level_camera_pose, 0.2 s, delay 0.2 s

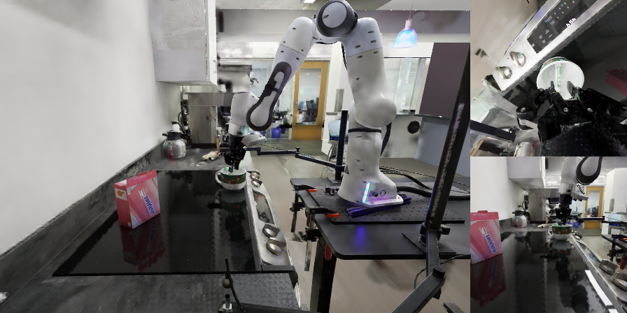R -7 332 994, -12 99 10, -62 0 -79, 39. Camera 433, 0 27 96, 100 0 0
R498583498488599510438500421039

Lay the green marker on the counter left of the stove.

R495589501486598511438500421039
